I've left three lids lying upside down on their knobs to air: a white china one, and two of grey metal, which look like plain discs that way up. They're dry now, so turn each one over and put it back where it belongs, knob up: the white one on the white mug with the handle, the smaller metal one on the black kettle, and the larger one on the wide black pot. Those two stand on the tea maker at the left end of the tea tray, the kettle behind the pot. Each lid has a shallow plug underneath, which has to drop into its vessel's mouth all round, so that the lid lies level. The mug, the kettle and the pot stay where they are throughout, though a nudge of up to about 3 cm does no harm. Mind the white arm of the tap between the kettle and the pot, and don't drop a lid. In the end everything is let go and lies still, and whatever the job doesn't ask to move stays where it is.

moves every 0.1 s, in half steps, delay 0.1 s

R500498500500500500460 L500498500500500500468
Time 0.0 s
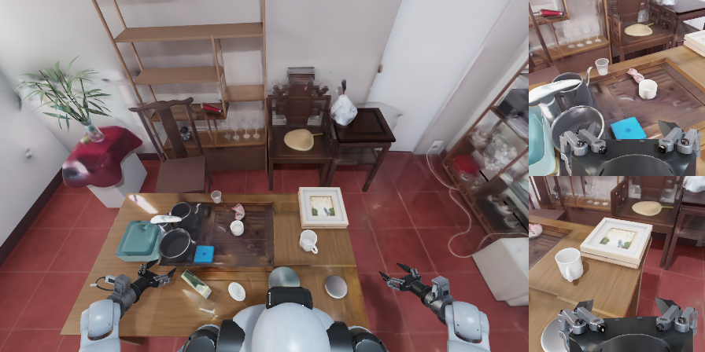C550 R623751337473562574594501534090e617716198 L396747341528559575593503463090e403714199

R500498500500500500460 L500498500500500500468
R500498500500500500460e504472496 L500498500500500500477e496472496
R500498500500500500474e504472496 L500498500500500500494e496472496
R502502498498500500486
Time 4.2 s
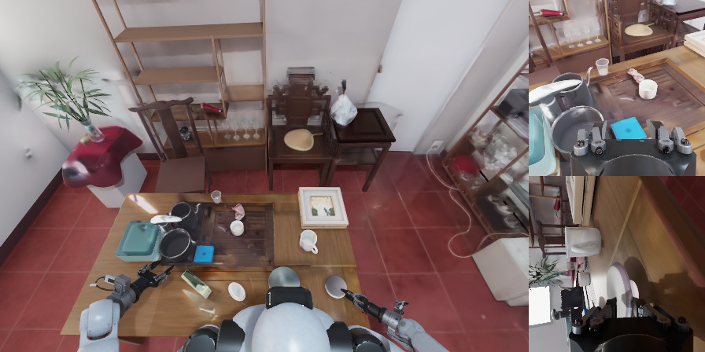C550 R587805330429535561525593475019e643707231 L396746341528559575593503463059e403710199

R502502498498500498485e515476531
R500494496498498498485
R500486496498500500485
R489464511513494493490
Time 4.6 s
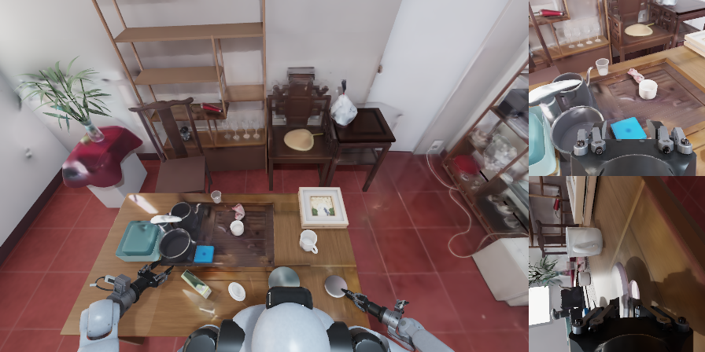C550 R587804330429537560526593474015e644704233 L396746341528559575593503463059e403710199

R476442528525488484490e499480494
R464420545532486483490e499480492
R454412550532484483490
R449408556532484483490
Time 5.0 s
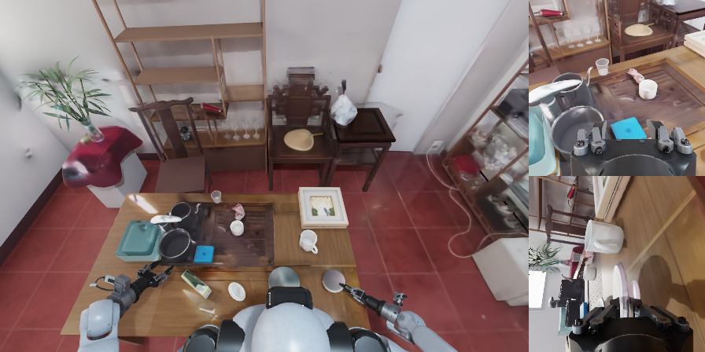C550 R582794335428536560539592492015e644701231 L396746341528559575593503463059e403710199

R447406560531486485490
R445406562533486485490
R443404561534484483490
R441404563534484483490
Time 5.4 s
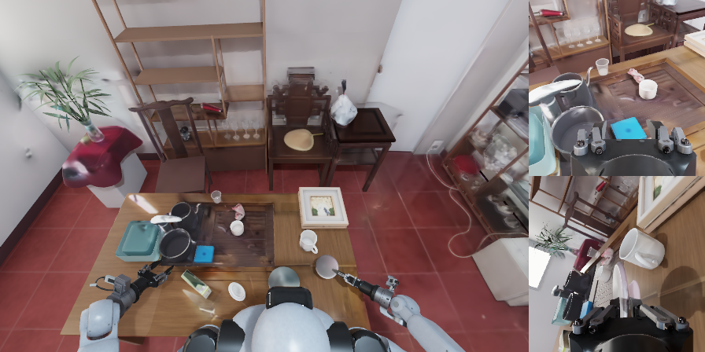C550 R573778346427533560552584516015e643702230 L396746341528559575593503463059e403710199

R438402565533486485490
R443412557531486485490
R445418552534484483490
R465450531553478464490
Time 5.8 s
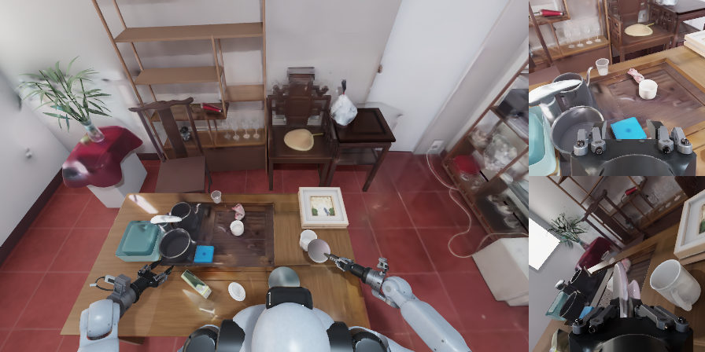C550 R563761359426530560560570539015e645703236 L396746341528559575593503463059e403710199

R483478509571472448490
R490492497573470446490
R490490497573470446490
R490490497573470444490
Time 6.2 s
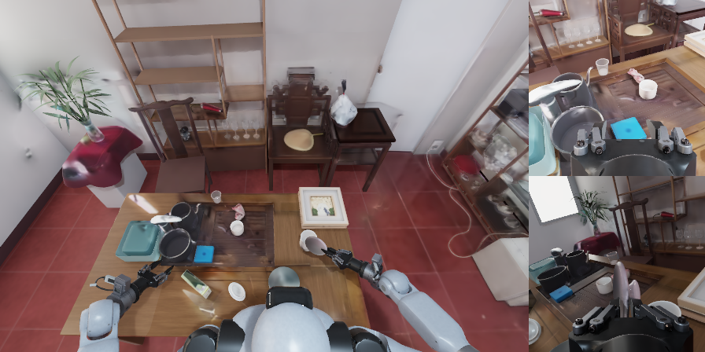C550 R561759361426530560566514574015e646703239 L396746341528559575593503463059e403710199

R490490499573470444490
R490488497573470446490
R490490497573470446490
R490494497573470446490
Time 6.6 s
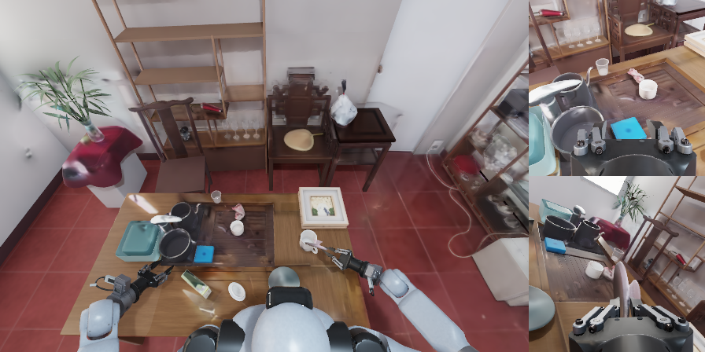C550 R562759362426529561539445574015e646703238 L396746341528559575593503463059e403710199

R488496495571470446490
R489496493571470444490e493524485
R489494493571470444490e491526485
R488494495541482471490
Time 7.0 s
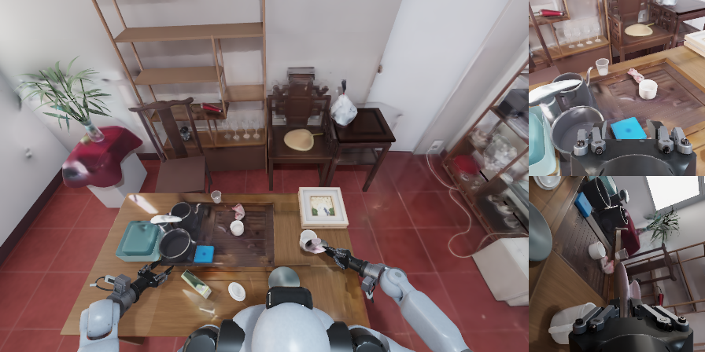C550 R562759362426529561492406534015e645706236 L396746341528559575593503463059e403710199

R489496493506494497490
R493502493
R493500493
R493500493
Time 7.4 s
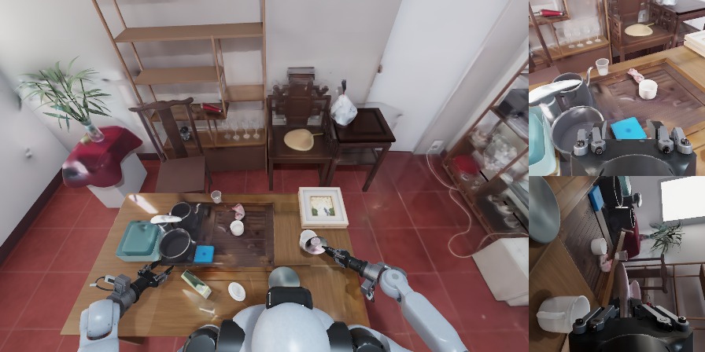C550 R562758362426528561483404523015e645708235 L396746341528559575593503463059e403710199

R492500495
R494500496
R496502496
hold
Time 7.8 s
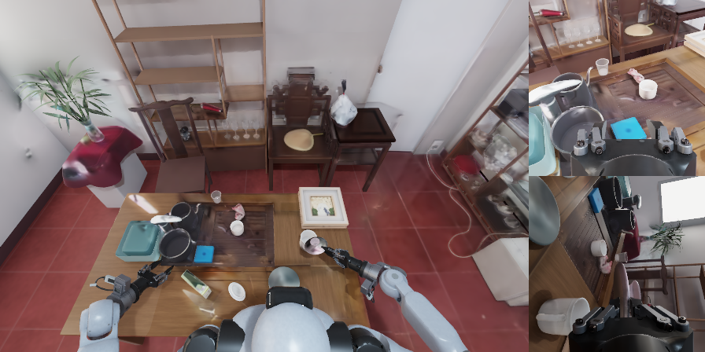C550 R561758362425528561483404523015e645708236 L396746341528559575593503463059e403710199

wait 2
L504500504e496500504
L511496513500504498500e487500511
L526492526502508494500e474500522
L535490541503512492500e463498535
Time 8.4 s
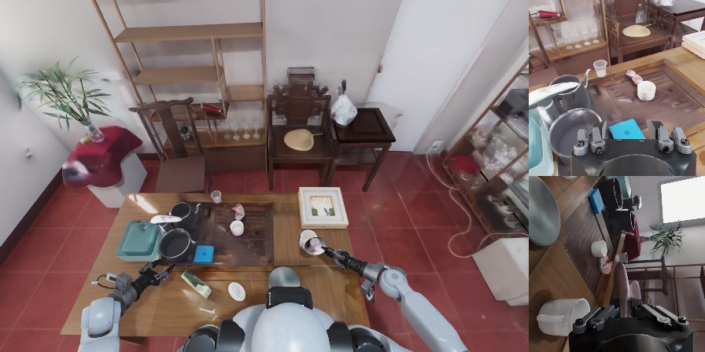C550 R561758362425528560483404524015e645708235 L398746343530559575592502461059e400710201

L548486552503514490500e452498548
L559482561503518488500e445496560
L573480564503520486500e440492571
L584478571501522486500e437490585
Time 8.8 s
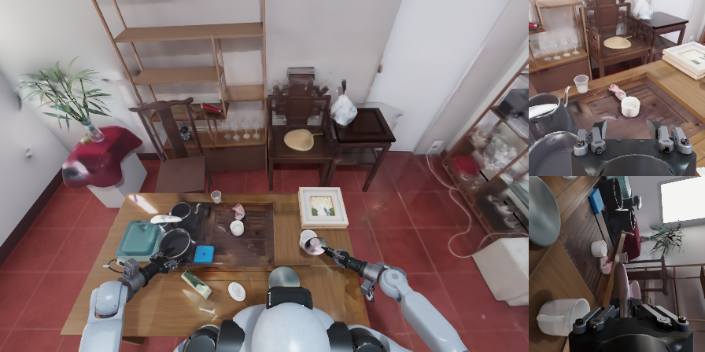C550 R561758362425528560483404524015e645708235 L410742354544554572587496450059e390709212

L596476572499526486500e436486599
L606474571499528486500e438480611
L615474568497528486500e446474620
L627476563493528487500e453468631
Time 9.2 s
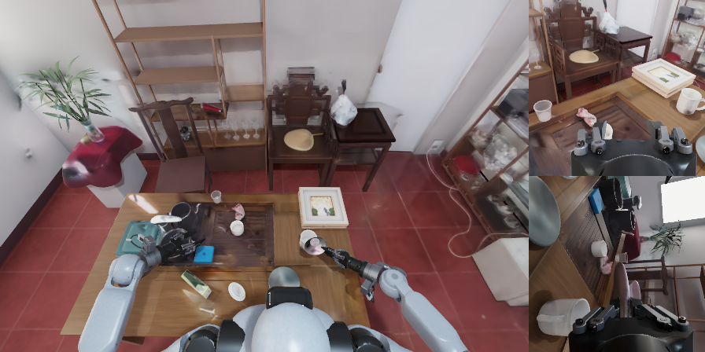C550 R561758362425528560483404524015e645708235 L431737369562548562575487435059e378705233

L634478557493528489500e464460639
L640480548491528491500e476454646
L643486540486528495500e491448650
L648492530486528497500e505444653
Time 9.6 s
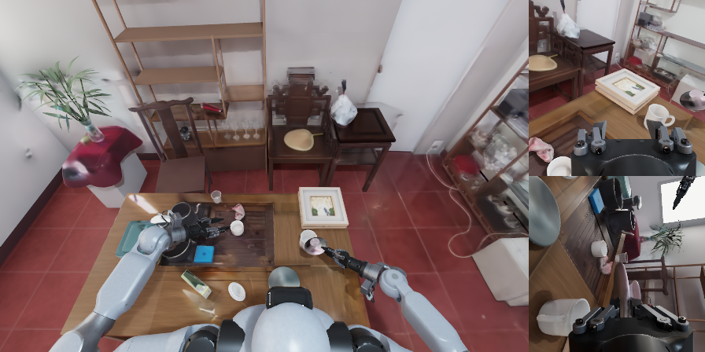C550 R561758362425528560483404524015e645708235 L460731380577546544559477422059e372696262

L649496523486528499500e522438650
L643502512484526503500e538430646
L640506506483522507500e553430637
L637516497485520509500e566430628
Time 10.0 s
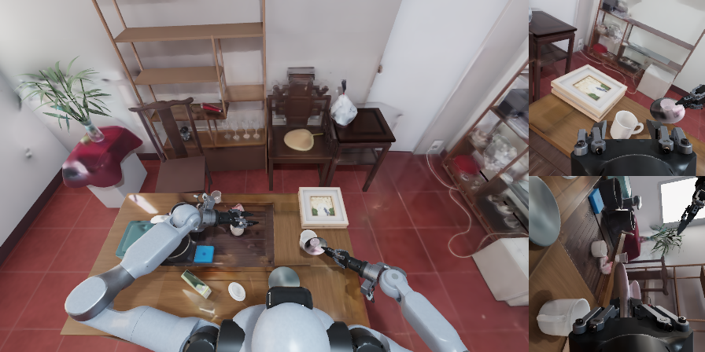C550 R561758362425528560483404524015e645708235 L492731383584549523542466416059e377684293

L631520489485520511500e578430619
L622528484487518515500e587432608
L612532481489516517500e594436594
L602536476489514517500e600440581
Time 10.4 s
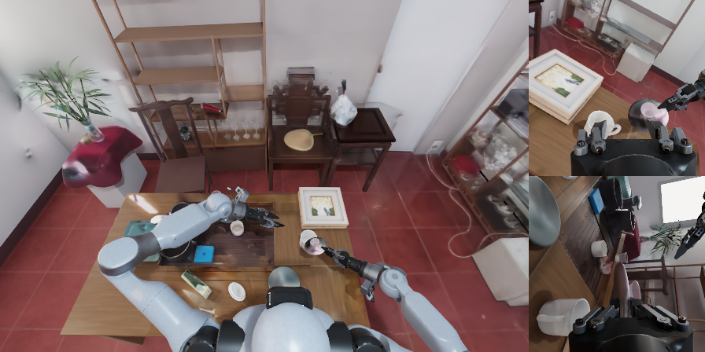C550 R561758362425528560483404524015e645708235 L519735380582557505533460415059e393670316

L592538476491510517500e601444567
L582538475493508517500e598450554
L570538476495508518500e595456542
L560536479497508516500e590462534
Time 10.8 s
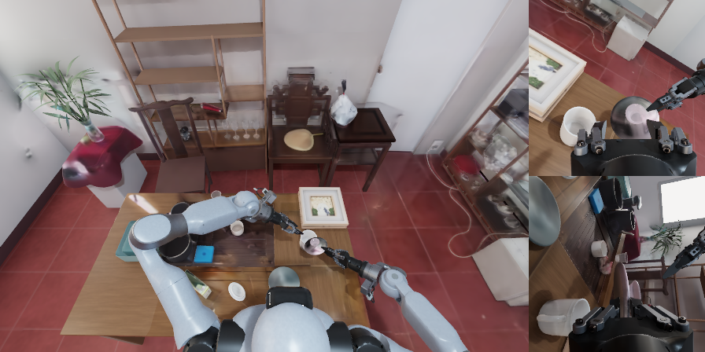C550 R561758362425528560483404524015e645708235 L539742373575566494531457415059e413659330

L548534480499506514500e578468525
L539528485499504512500e567474516
L529522488499502510500e555480511
L518516496499502508500e540486507
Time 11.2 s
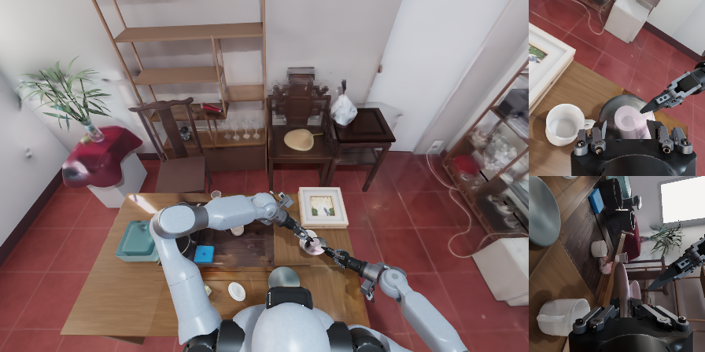C550 R561758362425528560483404524015e645708235 L549749368568573489532458415059e429653335

L508510499e522492504
L502502502e508496501
L500500504
L500498504
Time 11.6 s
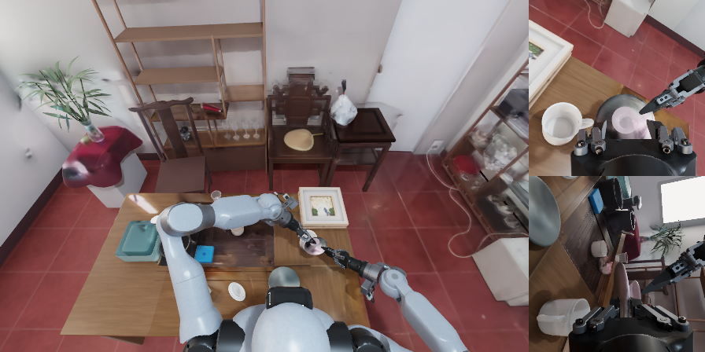C550 R561758362425528560483404524015e645708236 L551751368566574489532459415059e433652336

L500498504
L498498504
L498498504
hold
R490486503
R482474504
R477464508
R479464510
R485470509
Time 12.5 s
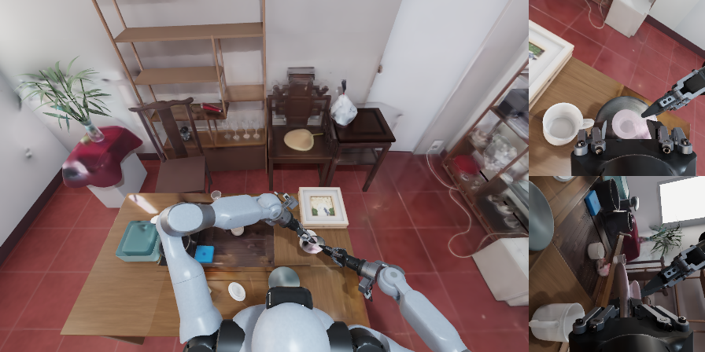C550 R557754362425528560484404525015e645707236 L551751368566574489532459415059e433651336

R492478505
R498488506
R500494504
R502496504
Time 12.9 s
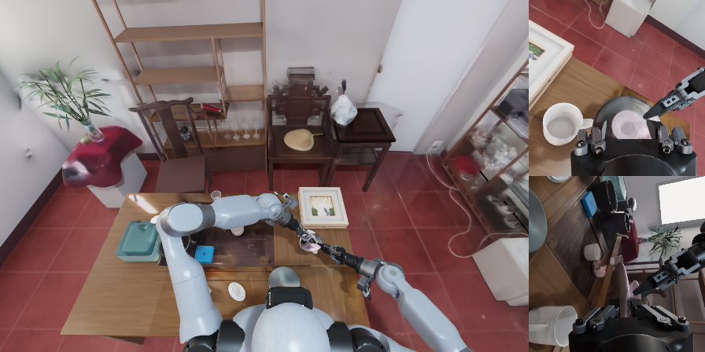C550 R556751363425528560484404524015e645707237 L551751368566574489532459415059e433651336

R502496504
R502496504
R502496504
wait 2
L500500500500500500469
L500500500500500500469
L500500500500500500479
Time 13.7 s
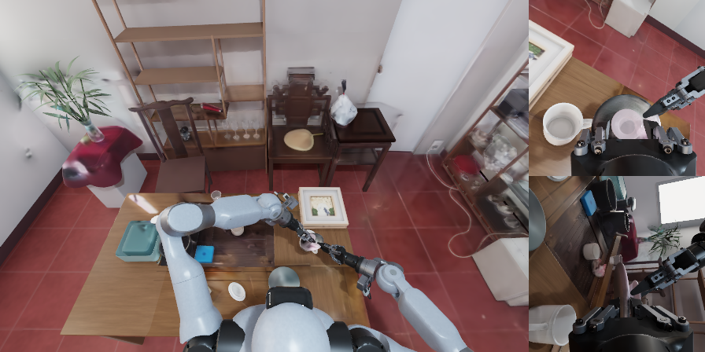C550 R556751363425528560483404524015e645707237 L551751368566574489532459415046e433651336

L500500500500500500486
L500500500500500500486
L500500500500500500486
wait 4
R502500498502500500520
R502498498502500500520
R500500498500500502517
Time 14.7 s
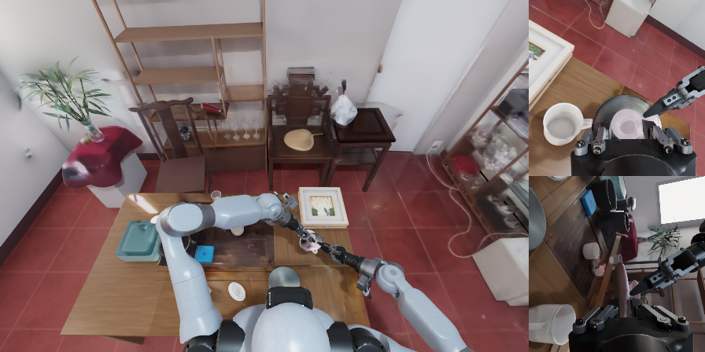C550 R556750363425528560483404523023e645707237 L551751368566574489532459415042e433651336

R500502498500500500505
hold
hold
hold
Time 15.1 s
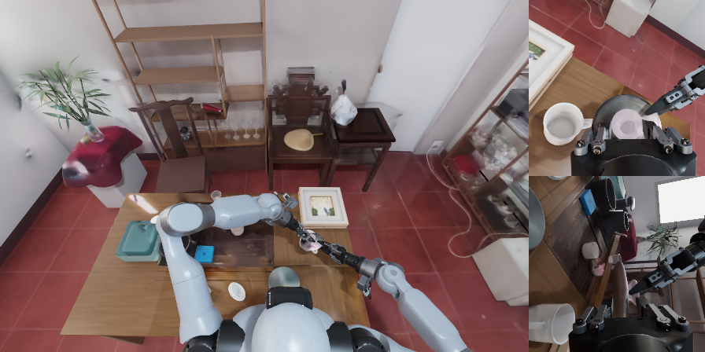C550 R556750363425527561484404523033e645708237 L551751368566575489532459415042e433651336

hold
L490500521502496500490e496502500
L459500581506488499490e478512498
L404506659512474499490e456524496
L335518721516462501490e436538495
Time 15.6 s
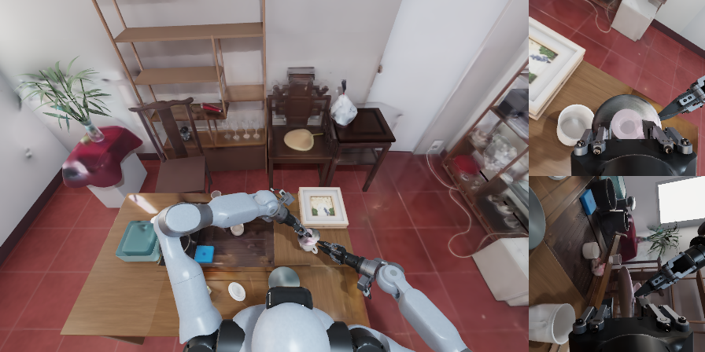C550 R556750363425527561483404523033e645708237 L545750379567574495536462415042e430653336

L261532747516454505490e423550489
L337524653510468505490e453532492
L291536641509466509490e449536488
L192554651511460517490e432550478
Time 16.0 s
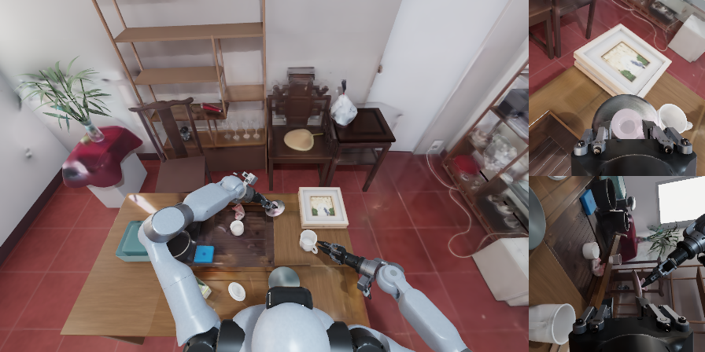C550 R556750363425527561483404523033e645708237 L508755417563576518558471424042e417660333

L241548619507462515490e443538481
L233552572505464516490e450536478
L165560546502462524490e440544469
L221552529500466520490e452536474
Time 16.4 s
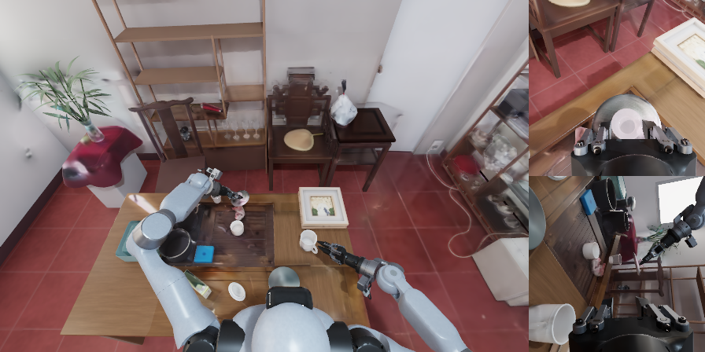C550 R556750363425527561483404523033e645708237 L451765438546581536578483439042e407668329

L256544494498472520490e462530475
L244540468496474522490e462532473
L290534470497476518490e468526477
L356524468495484514490e479520484
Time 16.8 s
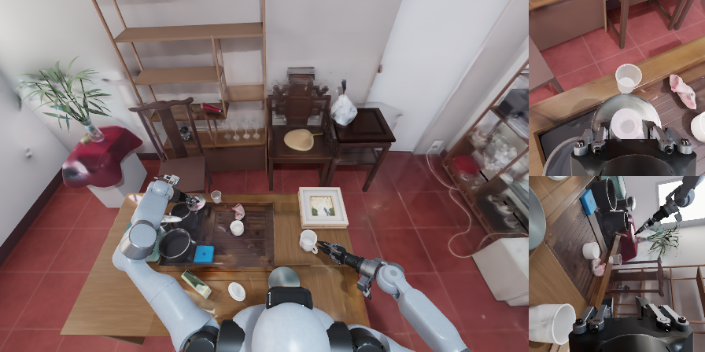C550 R556750363425527561483404523033e645708237 L396774436524587543591495458042e397674323

L410512476497492508490e489514491
L431510482499492506490e491508491
L482506495
L506502502
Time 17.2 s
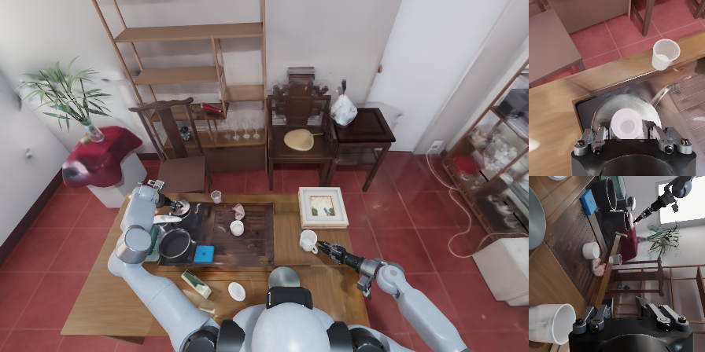C550 R556750363425527561483404523033e645708237 L379777432517589543593499464042e394677321

L504500502
hold
hold
hold
hold
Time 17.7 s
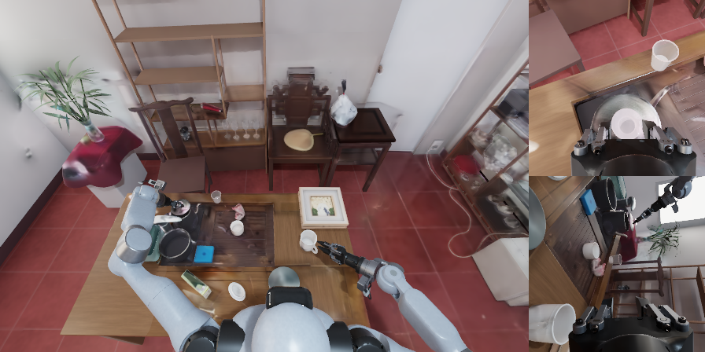C550 R556750363425527561483404523033e645708237 L379776432517589543593500464042e394677321

hold
L498504498
L498508496
L496510496
L495510494500498502490
L493510493
L497508494e504492502
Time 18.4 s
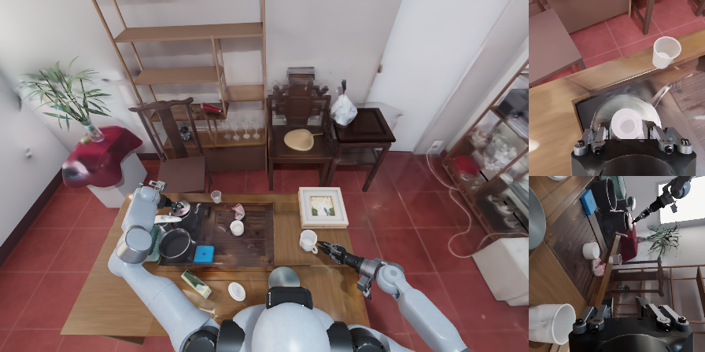C550 R556750363425527561483404523033e645708237 L379778432516589543593501464042e394677321

L494506496e506490504
L493506493500500504490
L496502498
L502502498
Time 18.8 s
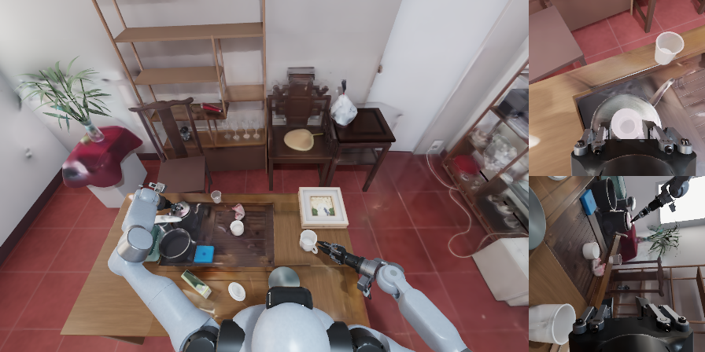C550 R556750363425527561483404523033e645708237 L378780431515589543593501464042e395676321

L498504500
L498506500
L498506500
L500506500
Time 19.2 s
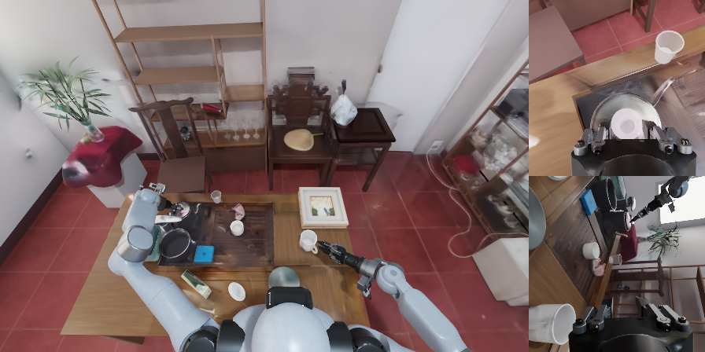C550 R556750363425527561483404523033e645708237 L377781431515589543593502464042e395676321

L500504500
L500504500e509494507
L500506500e509494509
L496508498
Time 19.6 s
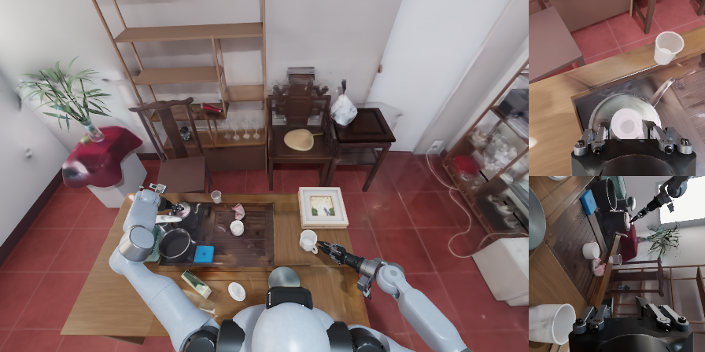C550 R556750363425527561483404523033e645708237 L378782431515589543593501464042e395676322

L496506498
L496508498
L496508498
L496506498
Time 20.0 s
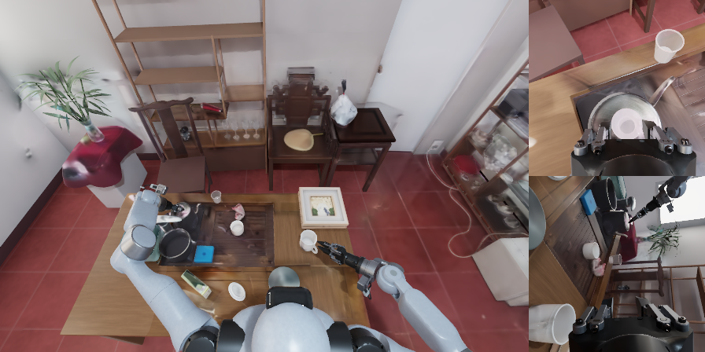C550 R556750363425527561483404523033e645708237 L378783431515589543593501464042e396676323

L496506498
L500500500
hold
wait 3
L502500500500500500516
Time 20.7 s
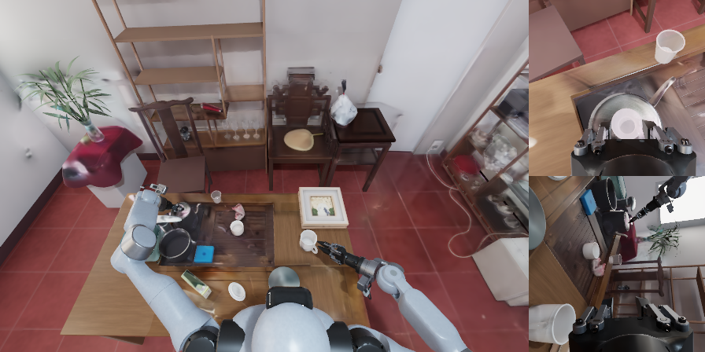C550 R556750363425527561483404523033e645708237 L378783431515589543593501464042e396676323

L504500498500500500516
L508498497500500500513
L512494497
L512496495
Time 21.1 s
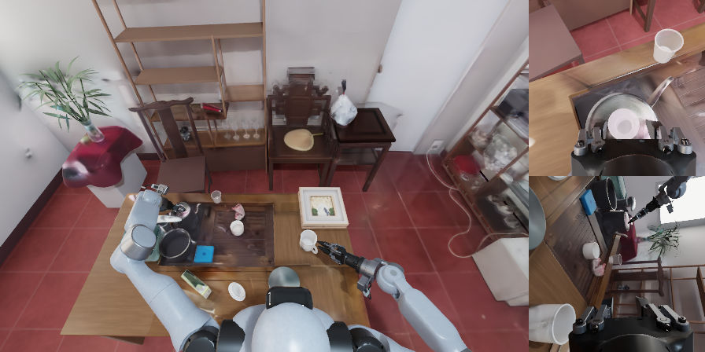C550 R556750363425527561483404523033e645708237 L379783431515589543593502464057e396676323

L508498495
L506498497
L504498498
L498492498
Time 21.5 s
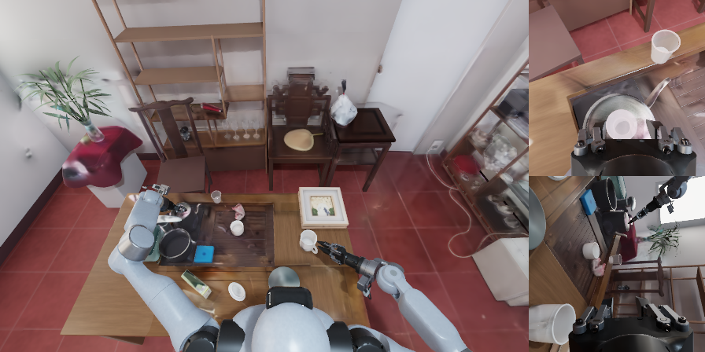C550 R556750363425527561483404523033e645708237 L381783430514589543593502464058e395674322

L494484498
L490458495e503470492
L491436491e503456484
L493428493
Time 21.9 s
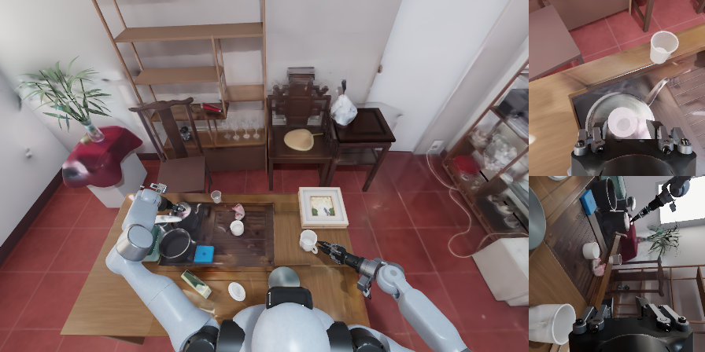C550 R556750363425527561483404523033e645708237 L379778429515589542593501464058e395671320

L499432494
L498460496
L498486500
L498502496
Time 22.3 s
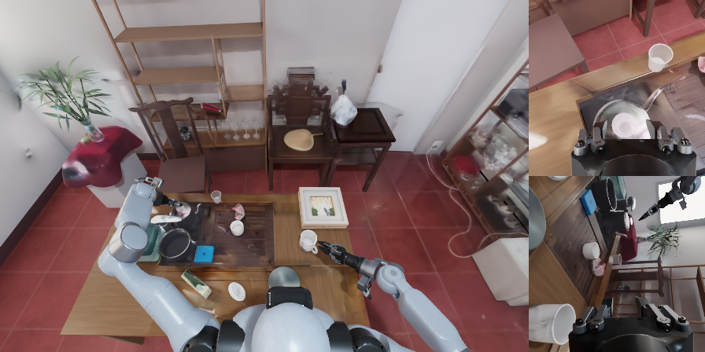C550 R556750363425527561483404523033e645708237 L379767428515589543593502464058e395665317

hold
hold
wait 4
R500508500e501494506
R504534500496498496500e508480521
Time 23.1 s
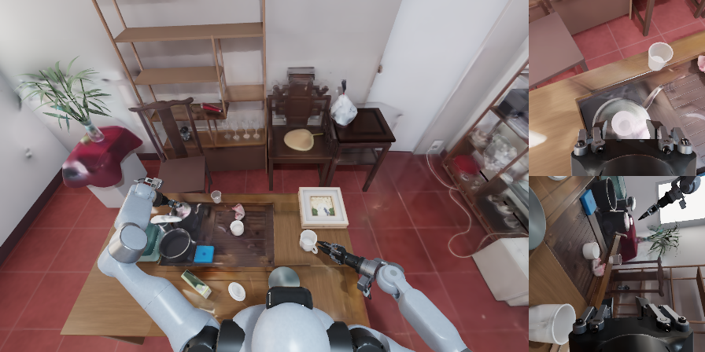C550 R556750363425527561484404523033e645707238 L379767428515589543593502464058e395665317

R506572499495496492500e516462544
R505602492495492488500e521452566
R496628476493486485500e519452586
R488636457495480488500e516458602
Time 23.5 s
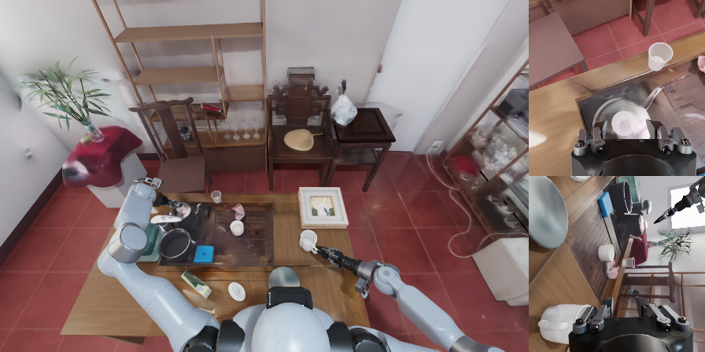C550 R556765362424533556476406523033e648700248 L379767428515589543593502464058e395665317

R475638434495474492500e509472609
R465632415494470496500e501490612
R460612404496468500500e495506604
R462592400496470502500e491514588
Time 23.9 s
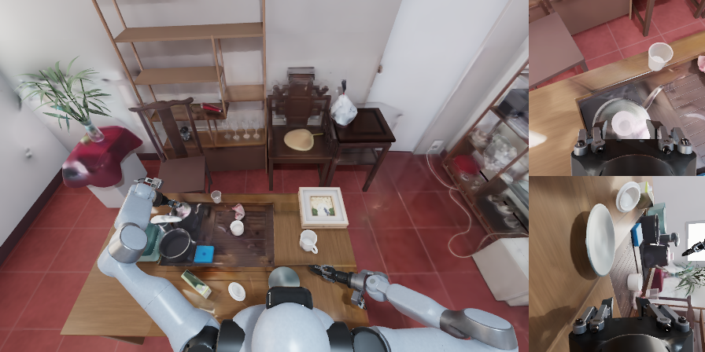C550 R549790348416537540468407518033e650696269 L379767428515589543593502464058e395665317

R469566415496476504500e490518567
R482540446496486504500e493514542
R496518480e497506516
R500506498
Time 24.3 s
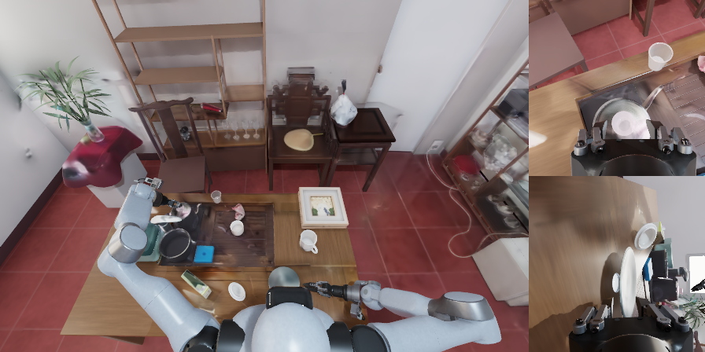C550 R543802333410535526468407516033e648698281 L379767428515589543593502464058e395665317

hold
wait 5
R473508510502500498500e494508530
R422524524e475528586
R404526516e466534597
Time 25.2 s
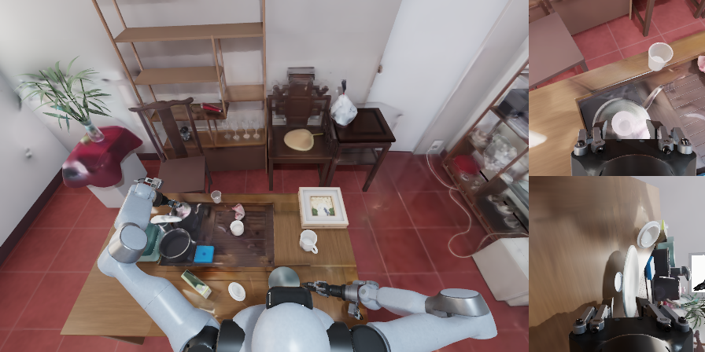C550 R539804335411536527467407515033e647699285 L379767428515589543593502464058e395665317

R444512501e480520552
R488504497
hold
hold
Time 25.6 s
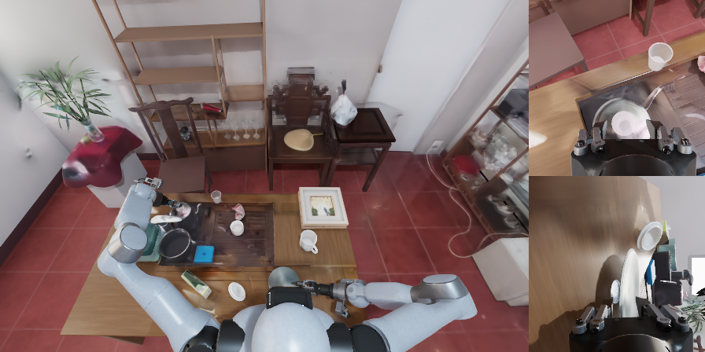C550 R530806336410536526467407515033e643703296 L379767428515589543593502464058e395665317

hold
R500500502500498500466
R500498502500498500466
R500496502502500500478
R506510497500500496486e487482531
